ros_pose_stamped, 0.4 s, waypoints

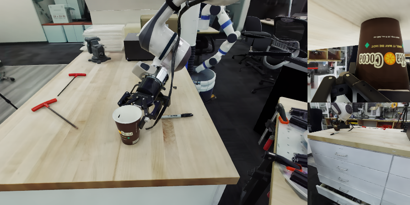R 557 354 70, -8 91 -41, -100 -8 3, 82. Camera 270 623 408, 47 -68 -56, -82 -57 -1
pose: {position: {x: 0.5568, y: 0.3538, z: 0.0697}, orientation: {x: -0.612, y: 0.577, z: 0.404, w: 0.360}}
gripper: {position: 0.0818}

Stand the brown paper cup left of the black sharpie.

pose: {position: {x: 0.5530, y: 0.3543, z: 0.0666}, orientation: {x: -0.610, y: 0.576, z: 0.394, w: 0.374}}
gripper: {position: 0.0873}
